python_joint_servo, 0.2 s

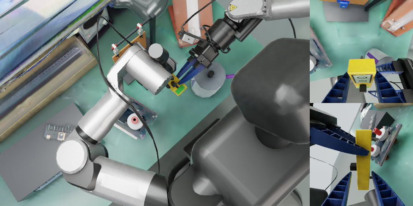R joints -31 -66 53 -104 35 -45 44, 266 -34 237, -3 95 -30, 52 -24 -82, 43. L joints -72 47 -57 -117 79 81 6, 313 0 259, 5 -31 -95, 3 -95 31, 44. Camera 124 212 1202, 14 -13 -98, -67 -74 0
right.servo_j([-0.535, -1.147, 0.931, -1.810, 0.611, -0.792, 0.773])
right.gripper.move(0.043)
left.servo_j([-1.255, 0.818, -0.992, -2.036, 1.387, 1.416, 0.109])
left.gripper.move(0.044)

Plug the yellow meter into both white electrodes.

right.servo_j([-0.498, -1.212, 0.885, -1.802, 0.568, -0.858, 0.729])
left.servo_j([-1.258, 0.854, -0.979, -2.021, 1.426, 1.439, 0.150])
left.gripper.move(0.000)
